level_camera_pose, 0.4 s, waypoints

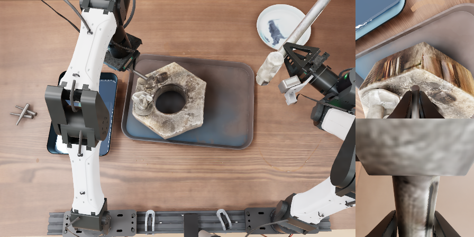R 286 687 402, -71 -2 70, -3 -100 -6, 31. L -131 774 392, 13 98 -12, 53 3 85, 7. Camera 913, 0 95 30, 100 -1 0
R572672350429498570497400494031 L467693348513598488553503585007

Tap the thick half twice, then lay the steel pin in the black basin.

R574674346428499570500400499000 L449688344508599491570501572000
